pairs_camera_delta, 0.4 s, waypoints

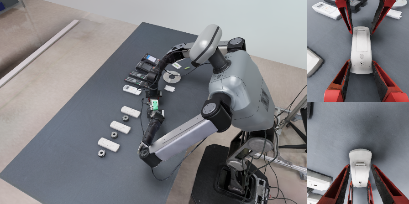R 1 -4 1482, 0 64 77, 100 -7 6, 44. L 8 69 1449, -7 -12 99, 100 -6 7, 49. Camera 1167, 0 -64 -76

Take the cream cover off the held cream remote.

R: position x=+0 y=+0 z=+0 rotation rx=-0.1 ry=-0.1 rz=+0.0 grip=-26 | L: position x=+0 y=+2 z=+1 rotation rx=-0.4 ry=+0.1 rz=-0.2 grip=-43
